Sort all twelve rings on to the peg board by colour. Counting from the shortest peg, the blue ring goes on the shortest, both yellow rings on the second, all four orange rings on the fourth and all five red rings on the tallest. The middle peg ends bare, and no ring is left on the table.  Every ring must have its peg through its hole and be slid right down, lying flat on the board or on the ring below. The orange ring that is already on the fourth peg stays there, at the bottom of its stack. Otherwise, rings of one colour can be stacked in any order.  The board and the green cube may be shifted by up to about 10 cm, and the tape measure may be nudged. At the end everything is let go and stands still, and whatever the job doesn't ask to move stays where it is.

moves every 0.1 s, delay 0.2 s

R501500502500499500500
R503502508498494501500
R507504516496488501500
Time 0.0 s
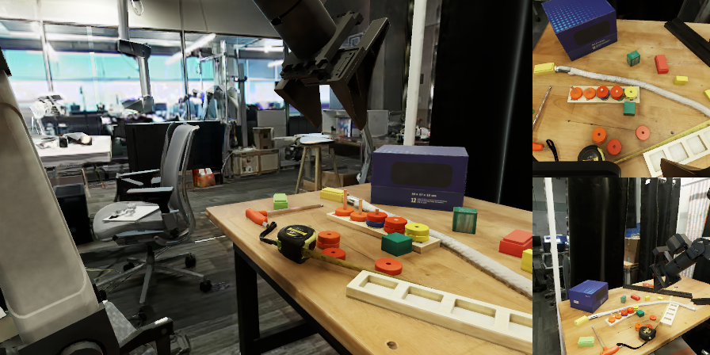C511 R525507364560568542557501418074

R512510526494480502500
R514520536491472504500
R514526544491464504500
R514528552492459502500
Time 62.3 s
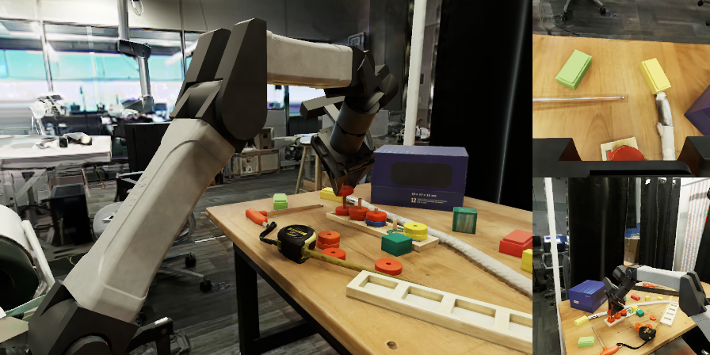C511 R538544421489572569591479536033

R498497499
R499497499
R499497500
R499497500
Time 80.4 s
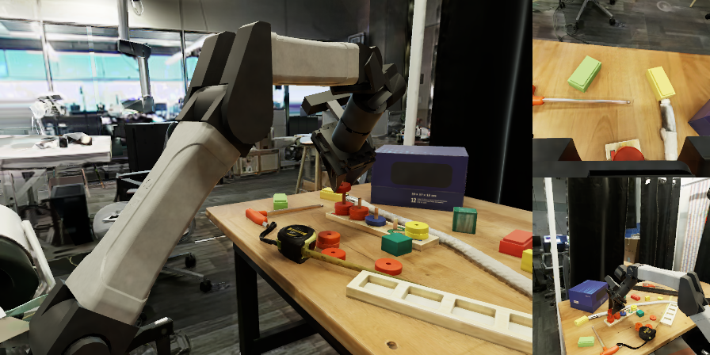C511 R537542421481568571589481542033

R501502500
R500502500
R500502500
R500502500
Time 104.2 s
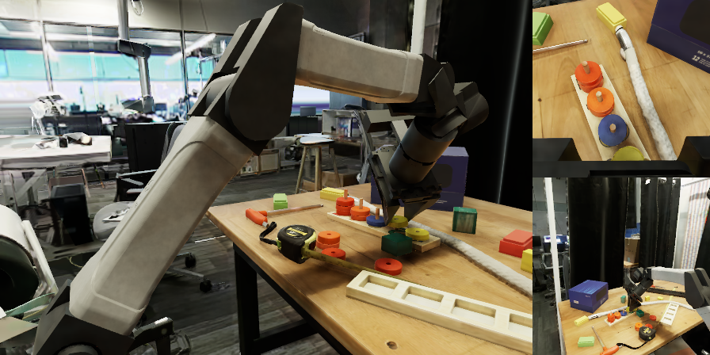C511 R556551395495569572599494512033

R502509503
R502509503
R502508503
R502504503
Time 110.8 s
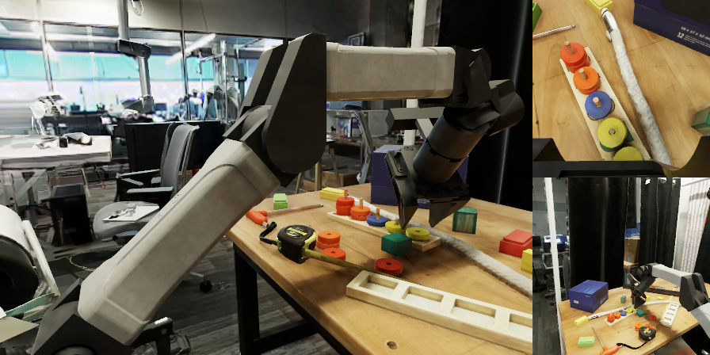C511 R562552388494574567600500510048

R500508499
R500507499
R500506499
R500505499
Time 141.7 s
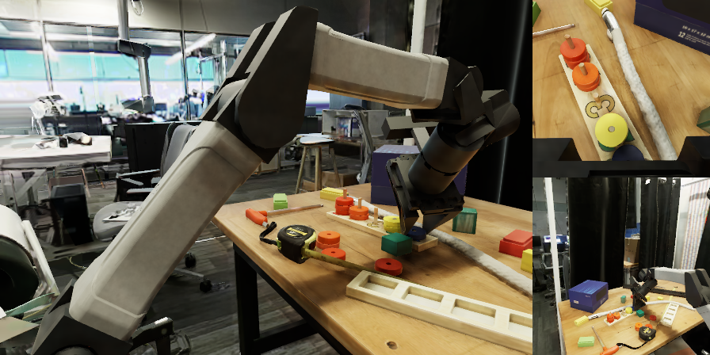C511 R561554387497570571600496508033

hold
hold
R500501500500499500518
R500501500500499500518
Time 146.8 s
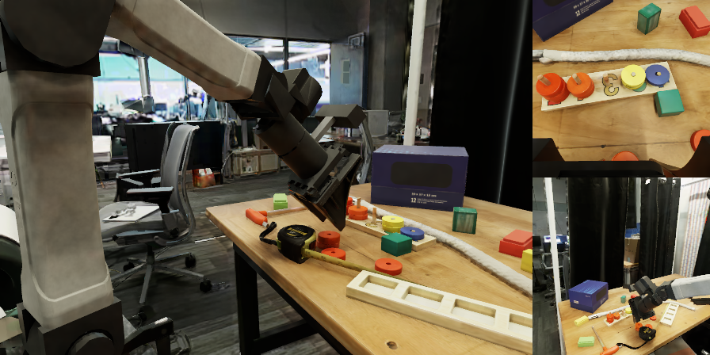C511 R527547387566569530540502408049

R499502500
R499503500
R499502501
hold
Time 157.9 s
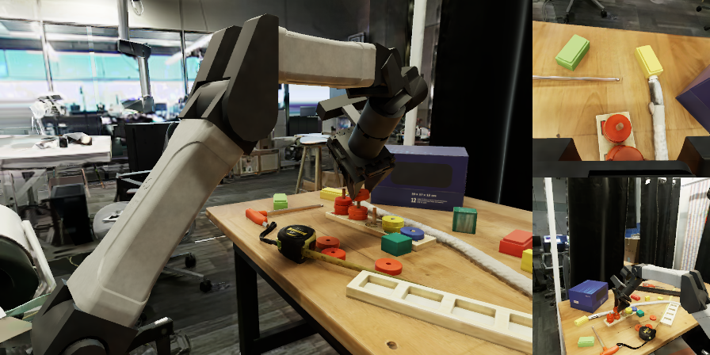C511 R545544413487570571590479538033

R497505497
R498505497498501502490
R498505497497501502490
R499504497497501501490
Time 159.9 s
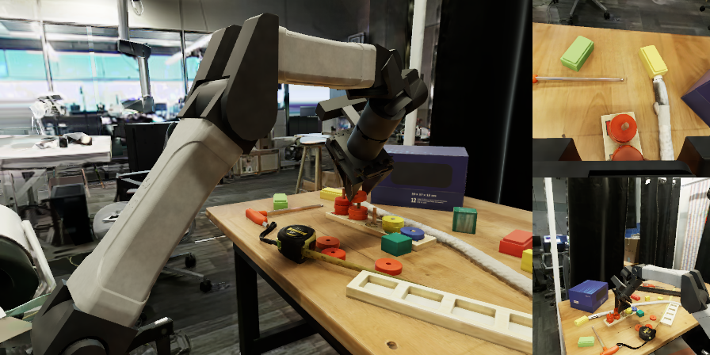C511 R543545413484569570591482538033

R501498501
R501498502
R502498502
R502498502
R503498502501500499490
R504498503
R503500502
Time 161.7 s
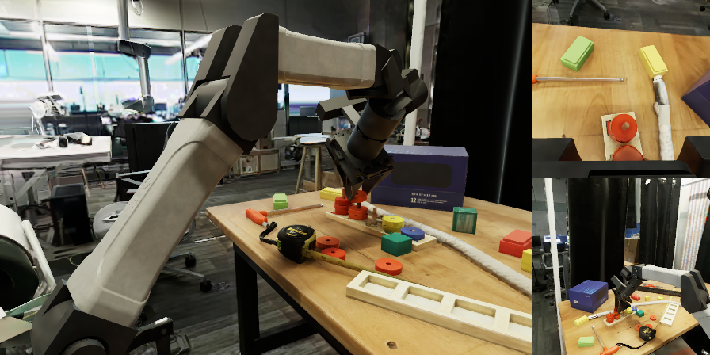C511 R543545413485569571591481538033

R500502500
R499502499
R499496501
R499496501
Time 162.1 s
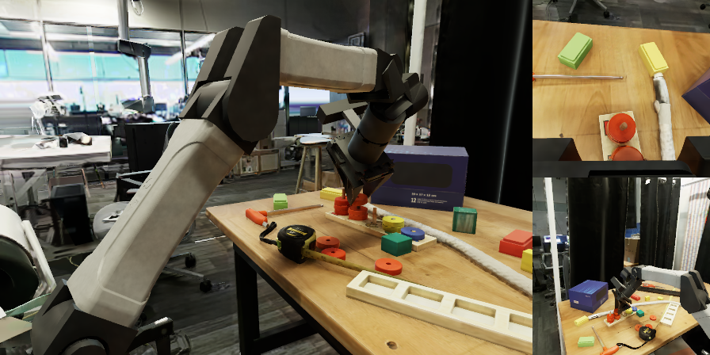C511 R544547413485570570591482538033

R499495501
R499499500500500500490
R500502500499500501490
R500503500
R501503500499503503490
R502504501498505504490
R501506500498509507490
R502506501497512510490
R502507500497514511490
R503506501497514510490
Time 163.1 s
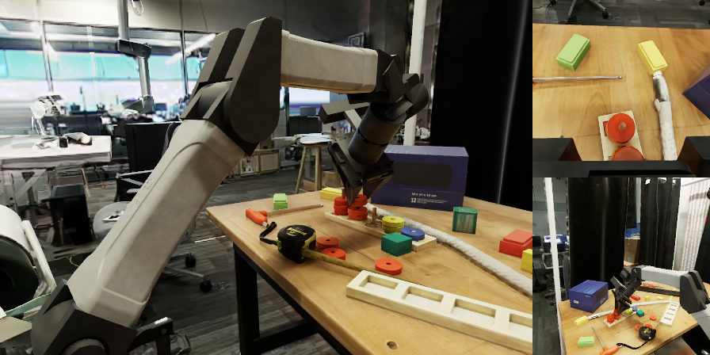C511 R544547413485570570594487533033

R503503501498511507490
R503499502500507503490
R503499502500504501490
R503499502
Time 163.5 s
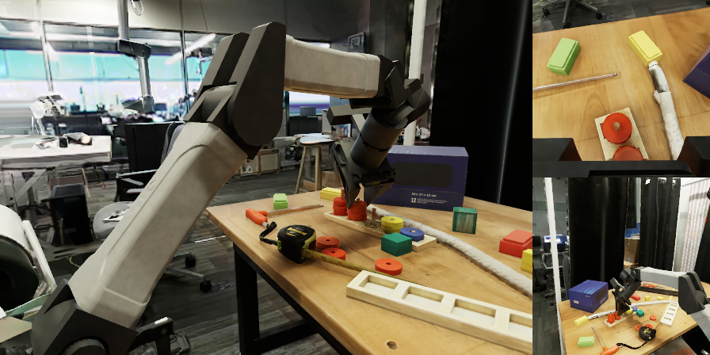C511 R543549412487571569597497522033

R503499502
R503499502
R503499502
R503499502
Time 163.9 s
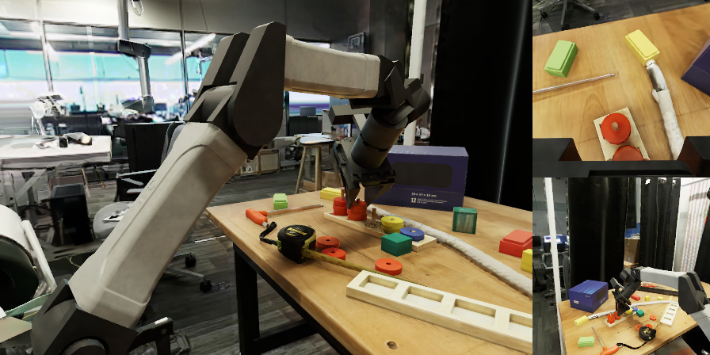C511 R543549412487571569598498521033

R502499501
R502499501
R501499501
hold
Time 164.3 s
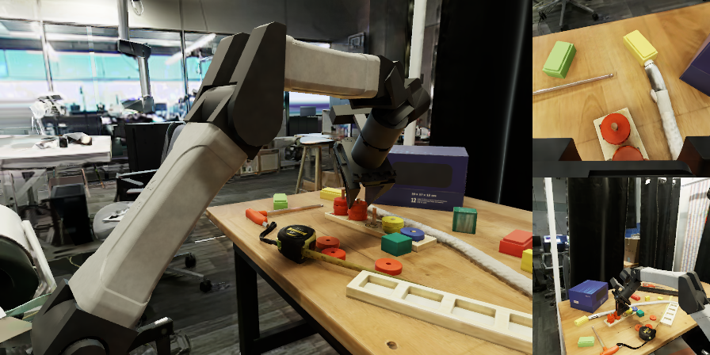C511 R544549413488571569598497520033

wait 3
R501499500501499500518
R500499500501499500518
R500499500501499500515
R499496501
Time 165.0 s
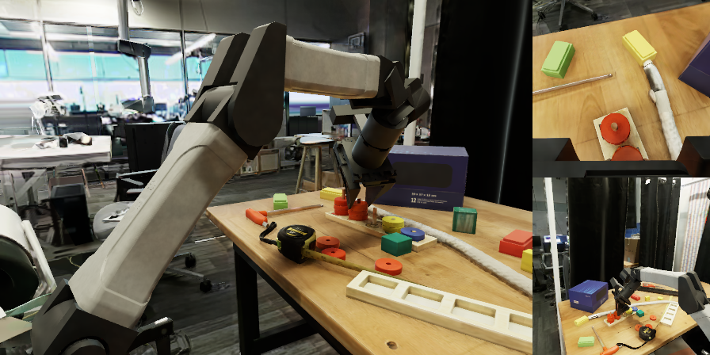C511 R544550413488571569598497520053

R499495501
R499495501
R499495501
R499490501502500499500
R499484501502500498500
R498476500504500496500
R499467500505500495500
R497462499505500494500
R496458498506500494500
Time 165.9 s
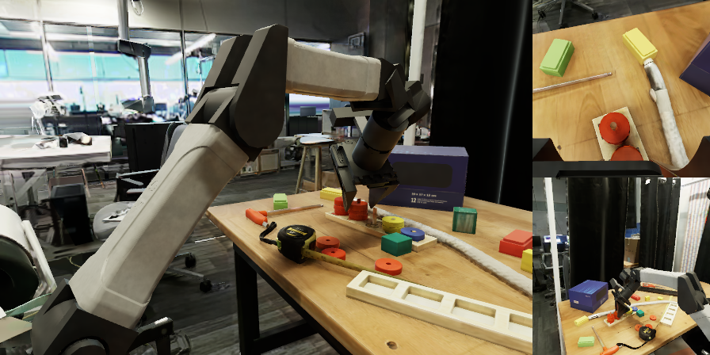C511 R544550413488571569598496520050

R494454488505502493500
R491454477505505493500
R485463466503508495500
R484475456500511497500
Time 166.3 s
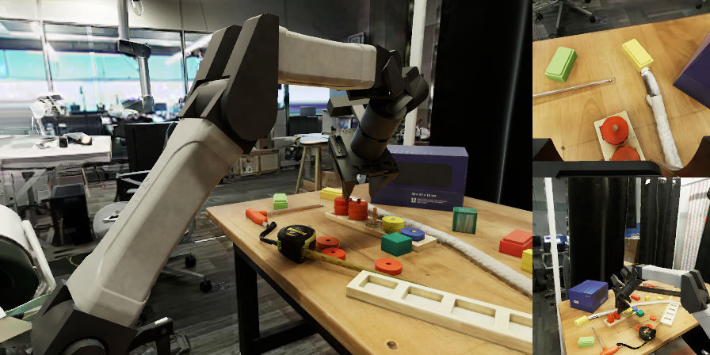C511 R543542412492569572597490520050

R484486450498513500500
R489493464497511501500
R487498466497510501500
R483503465498511501500
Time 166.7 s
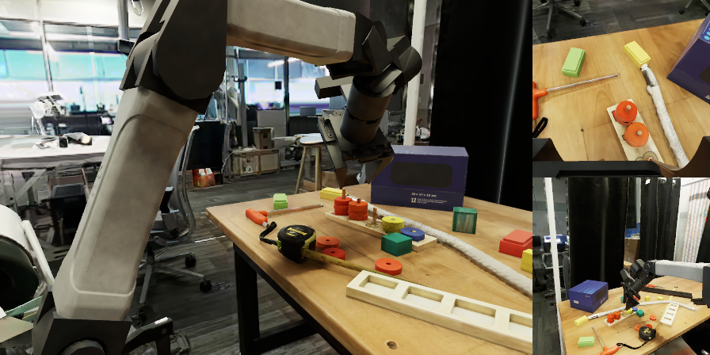C511 R539536399500568573599487512050

R477506456497512502500
R485500466498510501500
R485501469498510500500
R485506472498509500500
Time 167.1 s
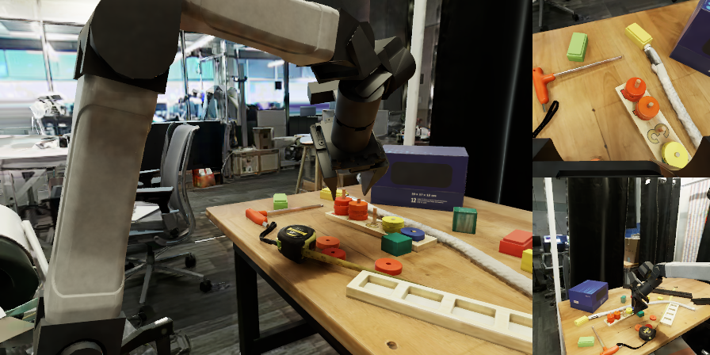C511 R534538390505570571599488504050

R481511469497509503500
R485509473498509502500
R488506477499508501500
R489506481499507501500
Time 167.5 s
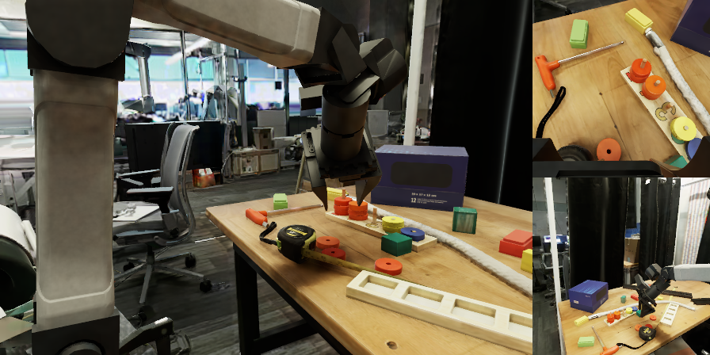C511 R530541383510571569599488498050

R490505484499506502500
R491505486498505502500
R492505487498505502500
R493505487499505501500
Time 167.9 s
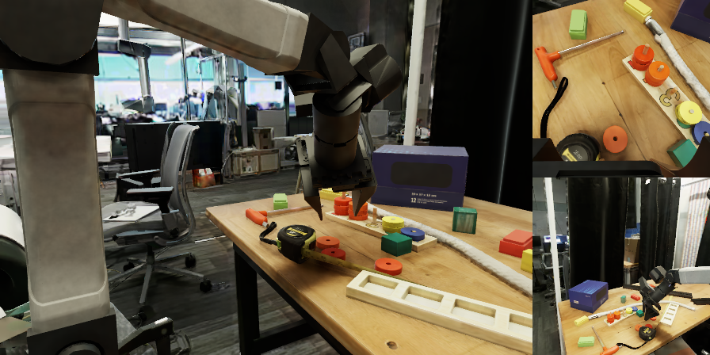C511 R527544380511572568599490495050

R493505487499505501500
R493504487499505501500
R494502489499504501500
R495500491500504501500
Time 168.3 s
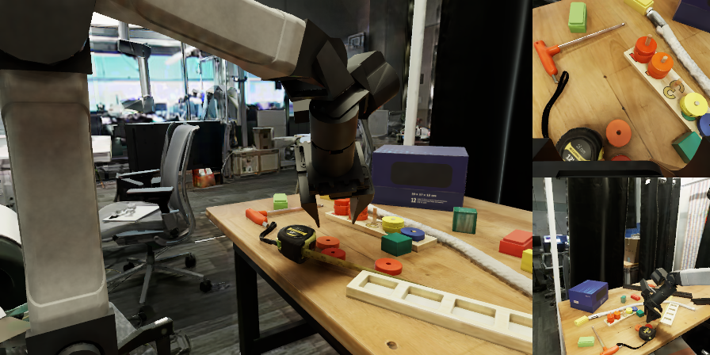C511 R526546378511573567599490494050

R496498492500503500500
R496498493500503500500
R496498493500503500500
R496498493500503501500
R497498494
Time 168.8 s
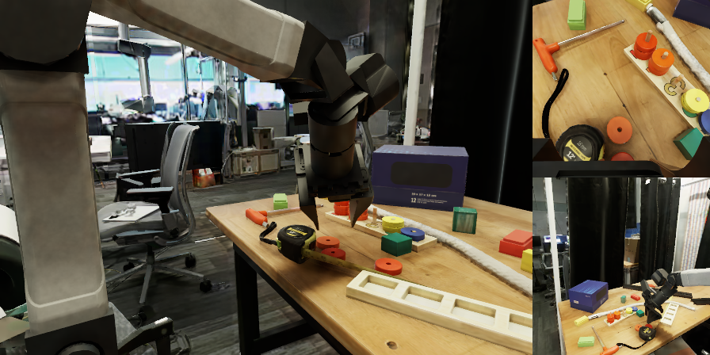C511 R526546377512573567599491493050

R498500496
R497502498
R498502499
hold
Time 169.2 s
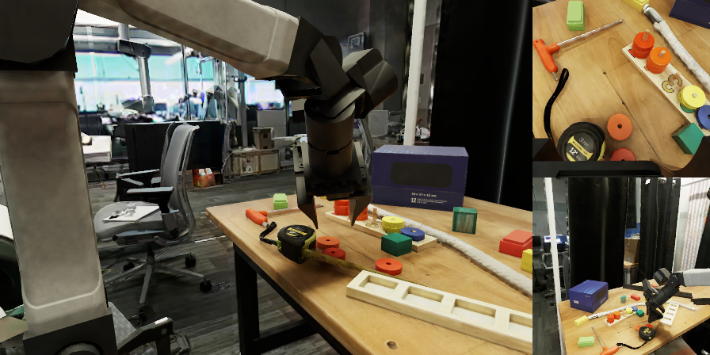C511 R525546376513573567599491490050

hold
hold
R501507499499500502494
R503514498498500503494
R503520499497500505500
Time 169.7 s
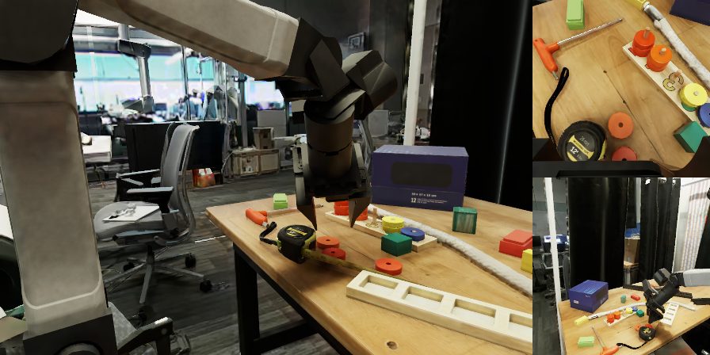C511 R525546375513573567599491490045

R502525499496500507500
R502525500496499507500
R501522500496499506500
R502518501497499504500
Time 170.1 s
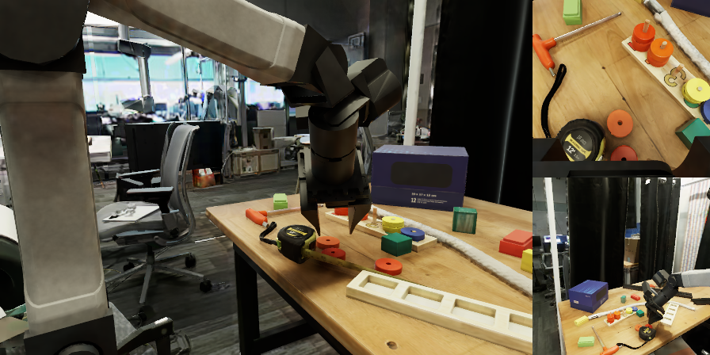C511 R526550375511575565599495490044

R502517501498499504500
R502516501498499504500
R502517501498499504500
R502517501498499504500
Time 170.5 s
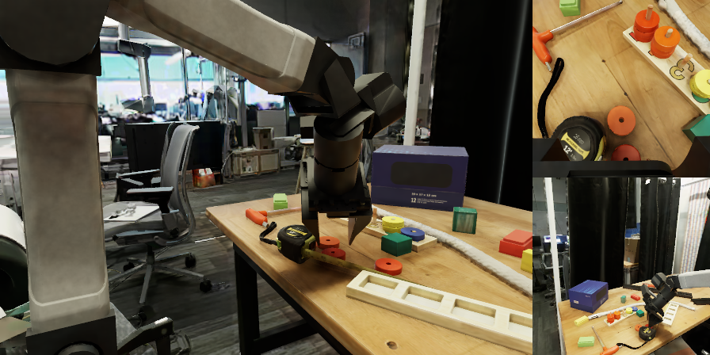C511 R525553375508577564599498490044

R502516501498499503500
R502513501498499503500
R502511501
R502510501
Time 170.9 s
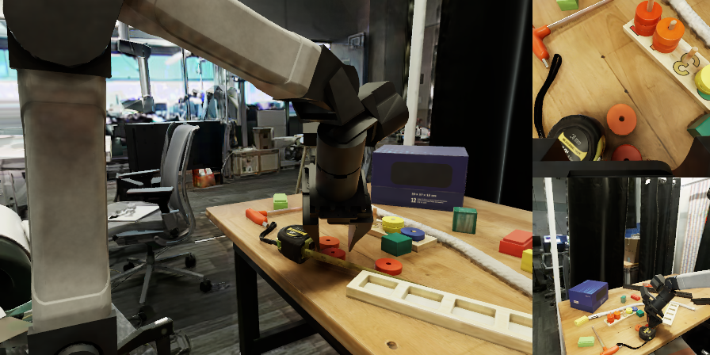C511 R525555375507578563599500490044

R502509501
R502509501
R502507501
R502503501
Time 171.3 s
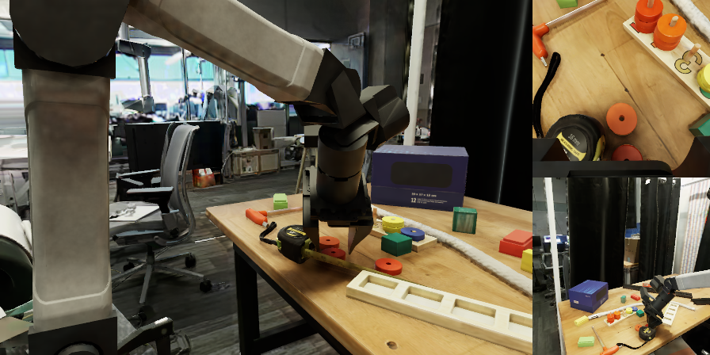C511 R525557375505578562599502490044

R502499501
R502499501
R502499501
R502499501
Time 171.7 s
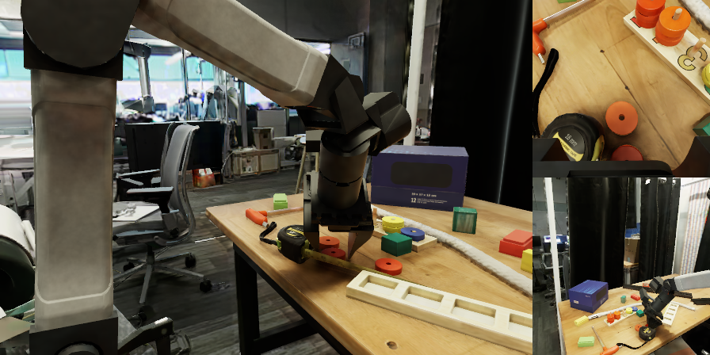C511 R525558375504579561599502490044

R502499501
R502499501
R502499501
R502499501
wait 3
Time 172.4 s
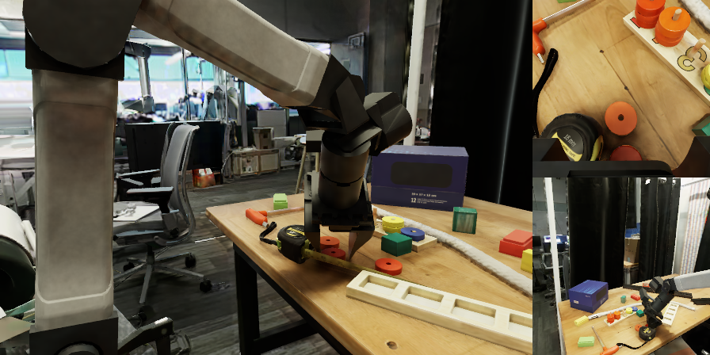C511 R526558375504579561600502490044

hold
R500499501500500499475
R500498501501500499475
R499498501501500500486
R499498501501500499487
R500493501501500498487
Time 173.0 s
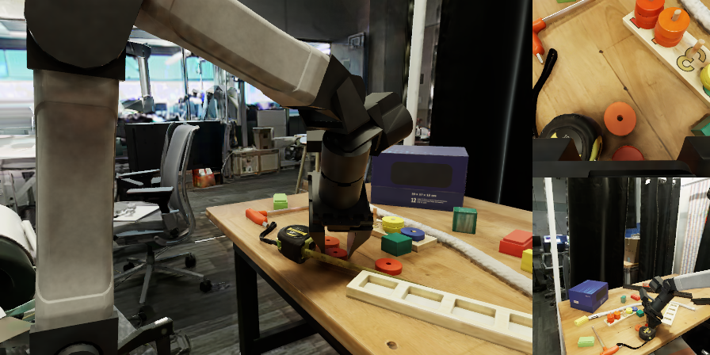C511 R526558375505579562600502491033

R500488501502500497487
R499480501503500495490
R499472501504500492490
R499465500506500490490
R499461500506500489490
R498465500506500490490
R497469499505500492490
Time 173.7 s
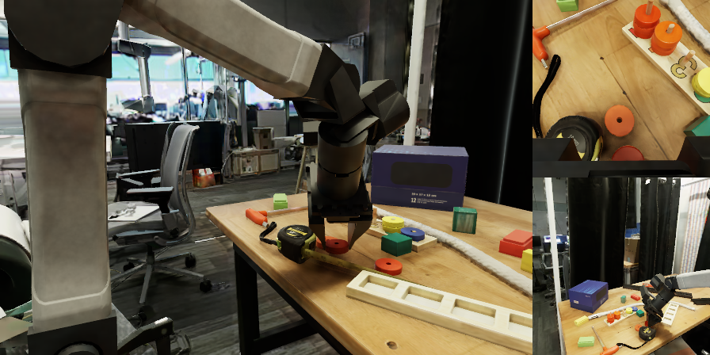C511 R526551375509576564599496490033

R497473499504500493490
R497475499504500493490
R497477499504500494490
R497478499504500494490
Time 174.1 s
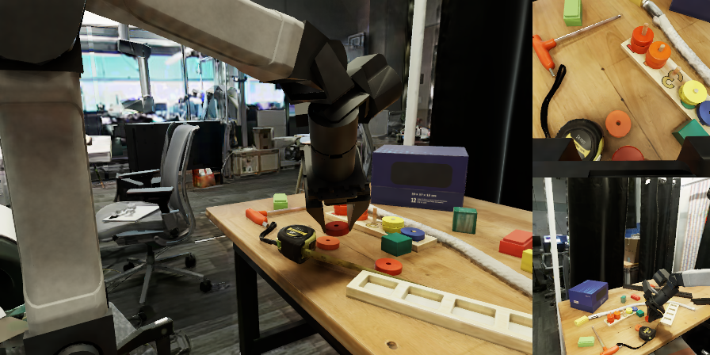C511 R526546375513573567599491490033

R503473507504499493490
R508467514503497492490
R514464525503495492490
R516470533501493493490
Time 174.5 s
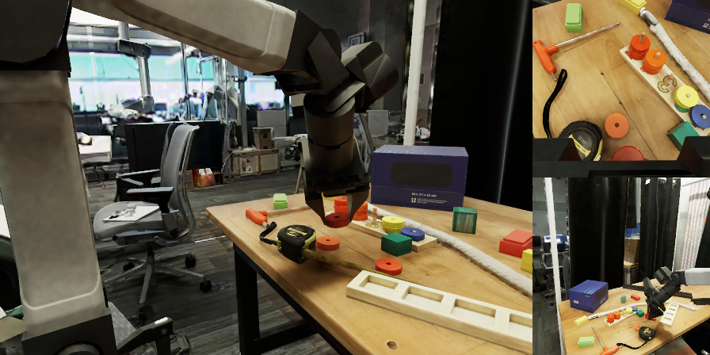C511 R528540376517571568599486490033

R513481536499492496490
R511488538497492497490
R511489539498492496490
R510489540498491495490
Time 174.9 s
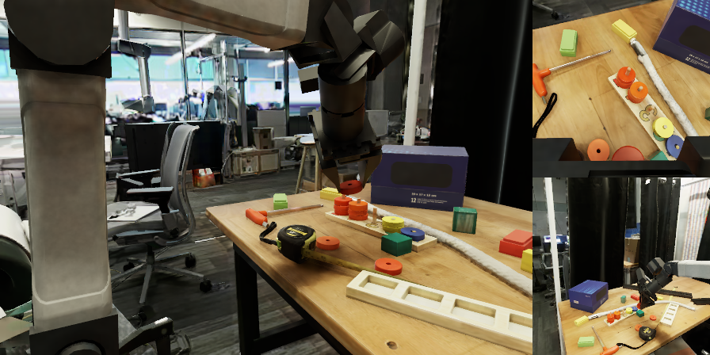C511 R535533387516570570598481497033

R507493541497491496490
R506497543497491496490
R505500543497491496490
R501506540496491498490
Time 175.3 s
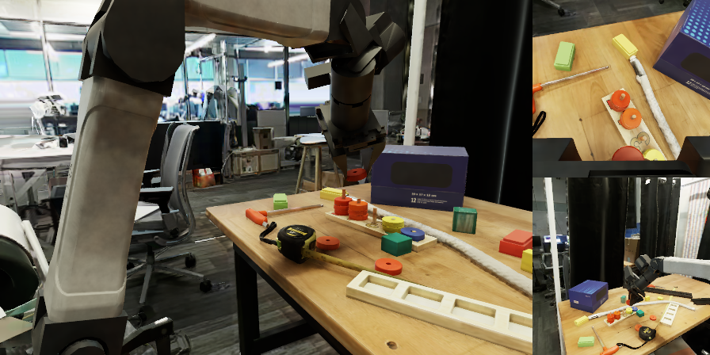C511 R539531400512571570597478506033

R499509534496492498490
R497510530497493498490
R496508525497494498490
R495505521498495498490
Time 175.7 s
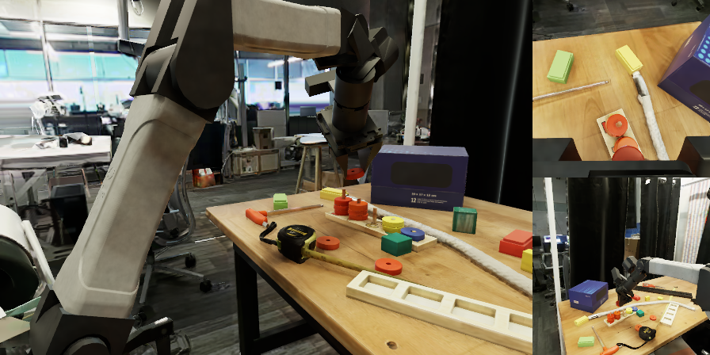C511 R541534412506573568596477515033

R495502513499497499490
R494503510498497499490
R494504508498498500490
R494506509498498500490
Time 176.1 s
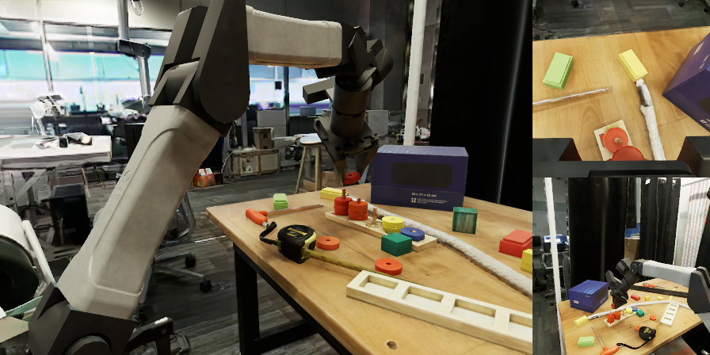C511 R541536416505574567596477519033

R492508509498497501490
R493508509498497501490
R493507509498497501490
R492505509498498500490
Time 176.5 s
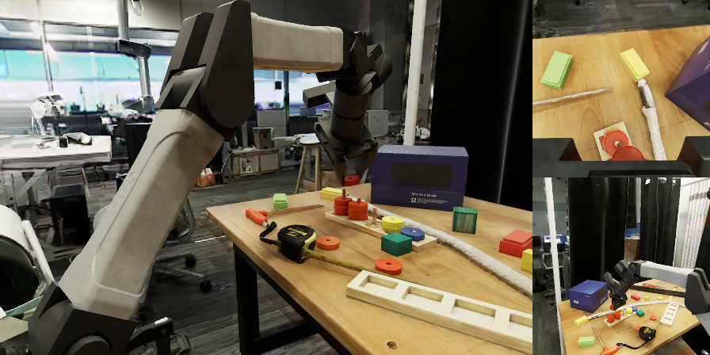C511 R541539417503575566595478520033

R492503507
R492500506
R494499505
R494499504
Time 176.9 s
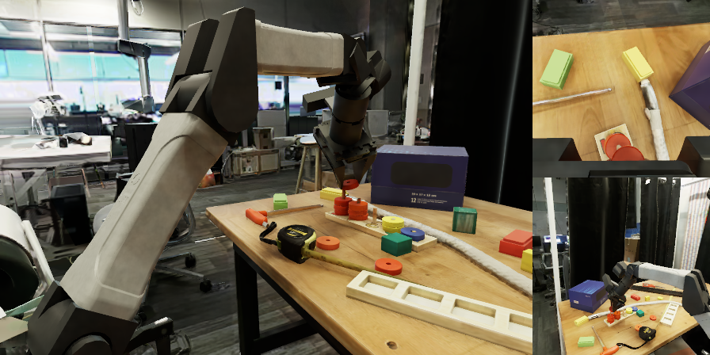C511 R541540418503576565595479521033

R494499504
R494500504
R495500504
R496499502
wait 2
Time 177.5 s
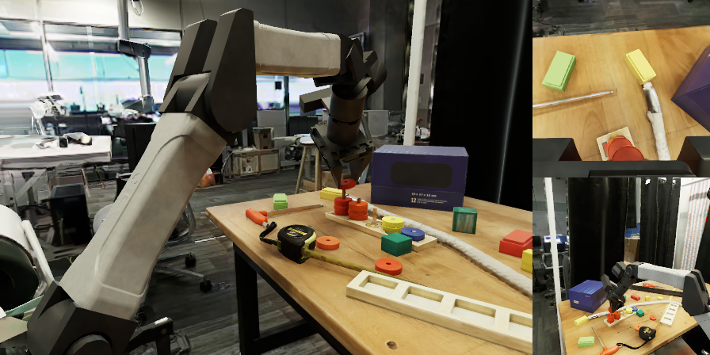C511 R539540420502576565595478523033

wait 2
R497500502501499502490
R495500504502498503490
R495501505503497503490
R495504504502498504490
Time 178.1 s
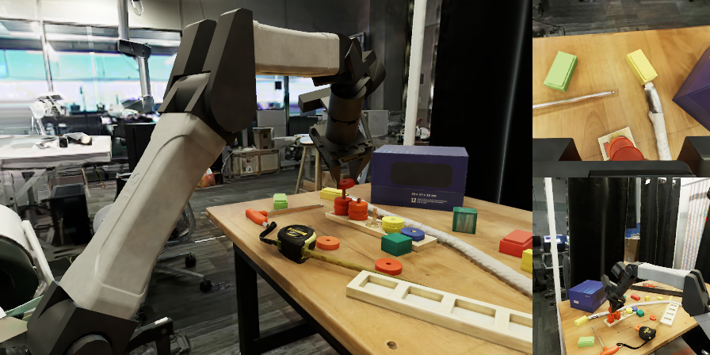C511 R539540420502576565595478523033

R496506503501498503490
R498508503500499503490
R498509502500499503490
R498509502500499503490
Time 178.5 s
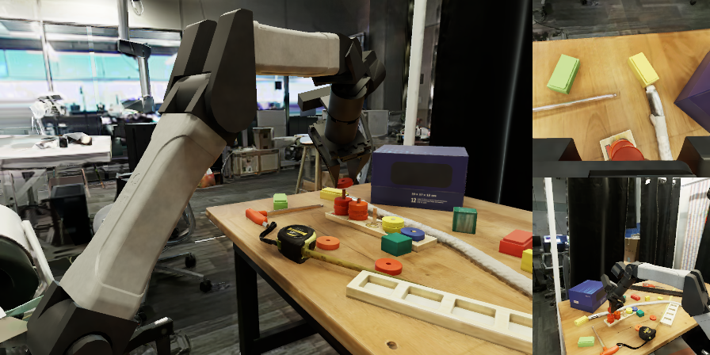C511 R538540420500576565595480523033

R497508502500499503490
R497507501500499503490
R497506501
R497505501
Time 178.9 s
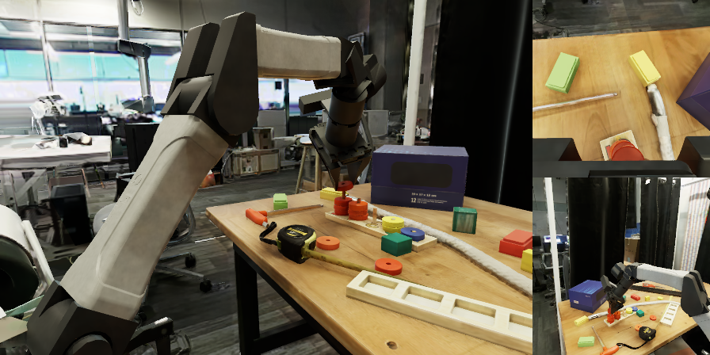C511 R538542420500576565595481524033

R497504501
R498503502
R498504501
R498503501
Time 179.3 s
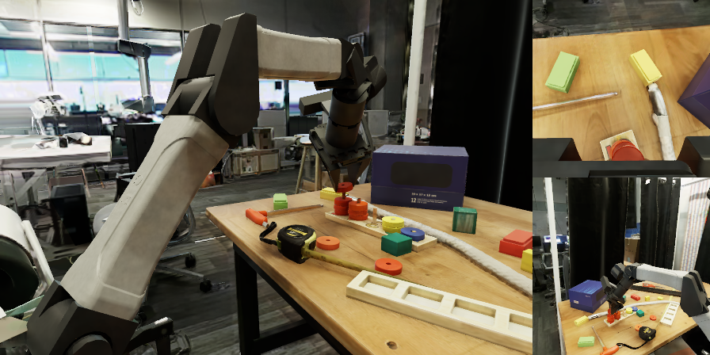C511 R538542420499576564595481524033

R499503500
R499503500
R500502499
R500502499
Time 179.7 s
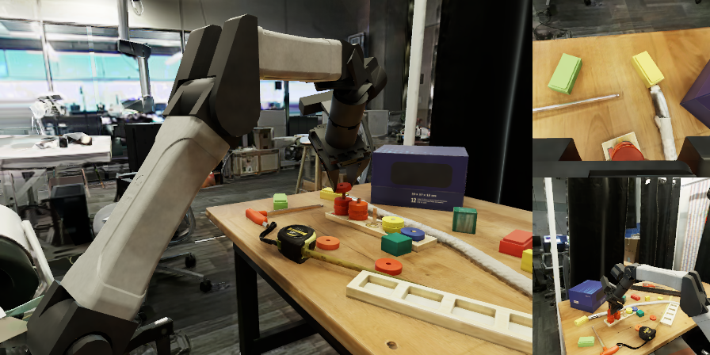C511 R538542421498576565595482524033

R500502499
R500502499
R500502499
R500502499
R500502499
R500502499
hold
R500501500
R500500501501500500490
R501499502
hold
R502500501
R502500501500500499490
R502501501
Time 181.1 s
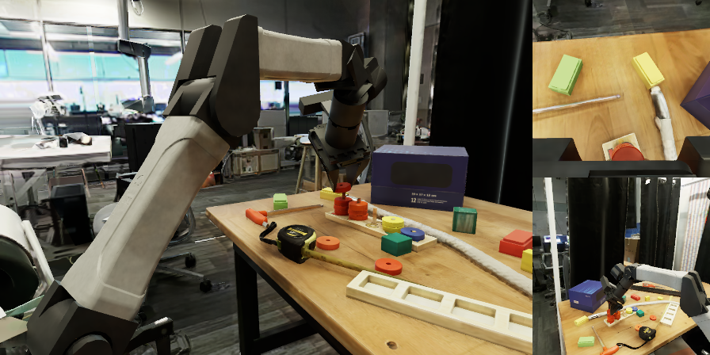C511 R538542421497576565595482525033

R502502501
R502503501
R502503501
R501504500
R501504500
R501504499
R501504499
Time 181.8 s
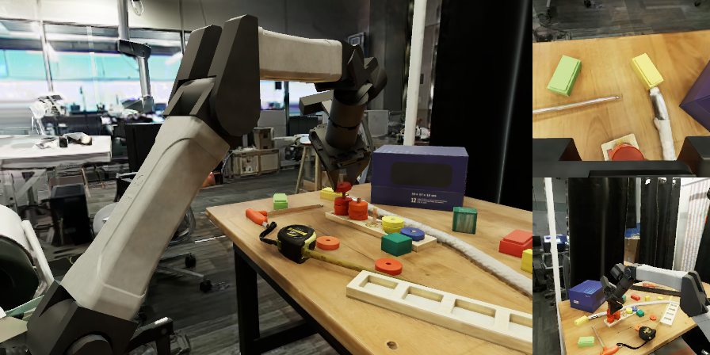C511 R538542422498575566595482525033

R501504499
R500504499
R501504498
R500504497
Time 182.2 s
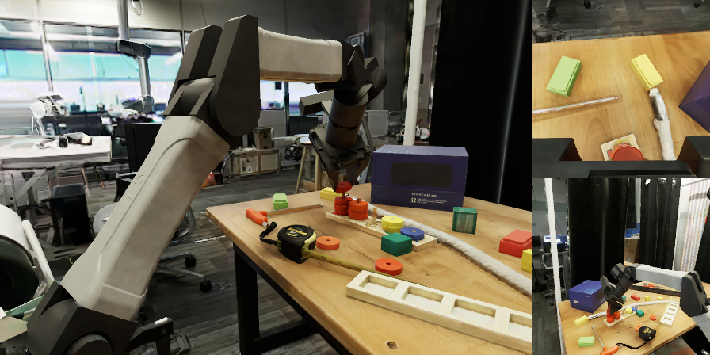C511 R538542422498575566595481525033

R500504497
R500504497
R500503497
R500503498
R500503498
R500501498
R500499499499500500490
hold
R500499499
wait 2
R501499499
R502499499500500499490
R503498500
R502499500
R502500501
R502501501
R501502500
R501503500499500500490
R501503500
R502503500
R501503500
R501503500
R501503500
R501503500
R501502501
R501502501
R501502501
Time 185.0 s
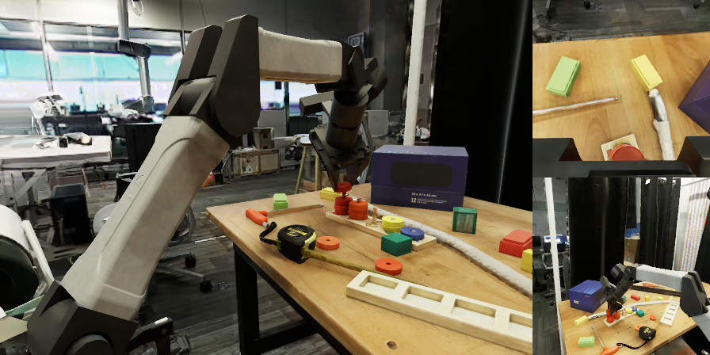C511 R538542422498575566595481525033

R501502501
R501502501
R501502501
R501502501
R500501500
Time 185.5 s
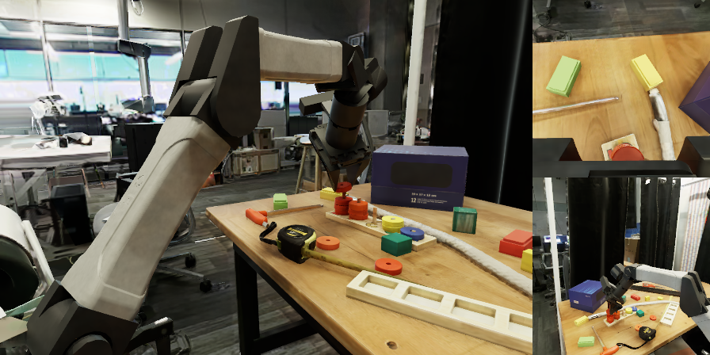C511 R538542422497575566595481525033

R500499499
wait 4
R500499500
R501499500500501499490
hold
R502499500
R502501500
R502502500
R502503500
R502504500
R501504500
R501504500
R500504499
R500496501
R500496501
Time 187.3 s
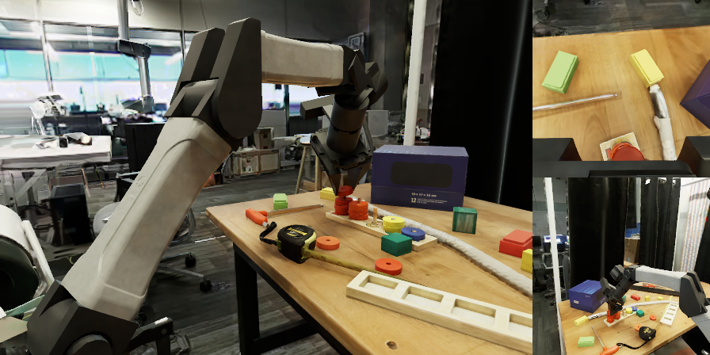C511 R539544421498576565595481524033

R500496501
R500496500
R499496499
R499496499
